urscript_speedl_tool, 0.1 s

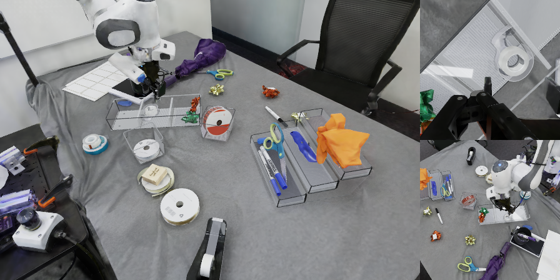R -241 511 819, -14 98 15, -71 -21 68, 62. Camera 602, -4 67 74, 100 6 0

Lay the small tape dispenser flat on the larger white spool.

speedl(in_tool([0.000, 0.000, 0.000, 0.00, 0.00, 0.00]), a=5)
rq_move(75)
